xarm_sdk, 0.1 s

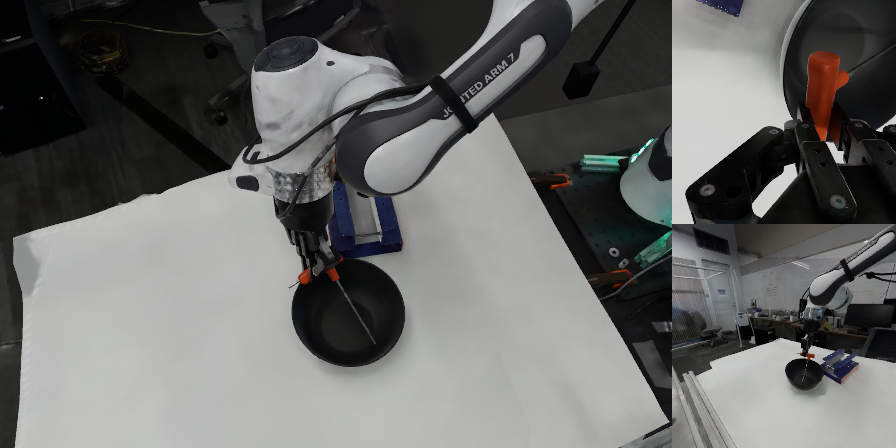R 689 71 113, 1 26 -97, -31 92 24, 19. Camera 745 427 840, -13 -50 -86, -97 25 0
arm.set_servo_cartesian([688.8, 71.2, 113.2, 165.8, 5.2, -163.0])
arm.set_gripper_position(187)

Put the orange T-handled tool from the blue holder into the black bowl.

arm.set_servo_cartesian([685.4, 75.1, 102.2, 166.5, 6.0, -163.1])
arm.set_gripper_position(1)
